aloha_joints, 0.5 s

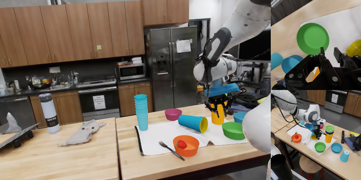R joints -15 -7 -2 -142 -17 131 25, 410 -168 117, -14 -19 -97, 48 84 -23, 31. Camera -207 435 494, 94 -23 -25, -27 -96 -10
[-0.265, -0.114, -0.032, -2.481, -0.298, 2.292, 0.435, 0.35]

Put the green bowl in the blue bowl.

[-0.262, -0.086, -0.021, -2.522, -0.330, 2.369, 0.491, 0.36]
